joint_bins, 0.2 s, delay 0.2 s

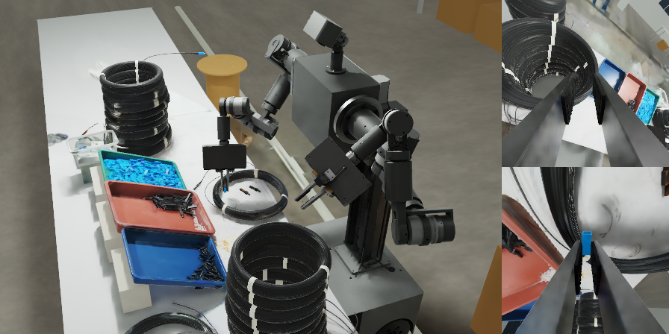R joints 132 -105 48 88 30 -104 -20, 372 -75 77, 13 39 -91, -98 21 -5, 8. L joints -18 16 108 113 -101 -129 109, 335 491 419, 77 -3 -64, 32 -84 43, 18. Camera 830 1476 1274, -28 -78 -56, -94 34 0

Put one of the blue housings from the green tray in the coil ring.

126 128 127 129 127 128 129 10 128 128 128 128 128 128 128 52
